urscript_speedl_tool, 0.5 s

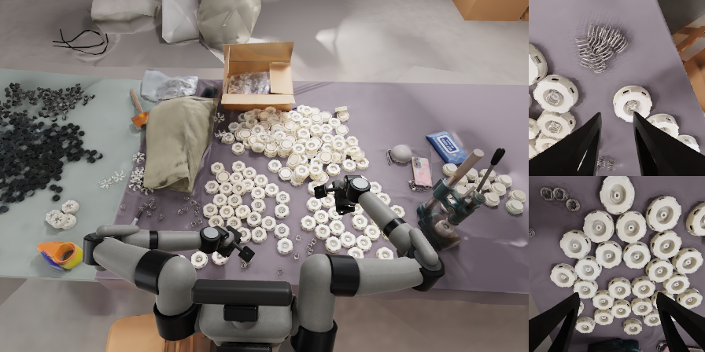R 286 1029 562, 0 100 -1, 0 1 100, 79. L -135 1114 416, -1 100 3, -57 1 -82, 32. Camera 1203, 0 83 56, 100 0 0

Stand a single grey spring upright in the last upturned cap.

speedl(in_tool([0.000, 0.000, 0.000, 0.00, 0.00, 0.00]), a=5) # right
rq_move(31) # right
speedl(in_tool([0.228, -0.157, -0.012, 0.01, 0.01, 0.01]), a=5) # left
rq_move(160) # left
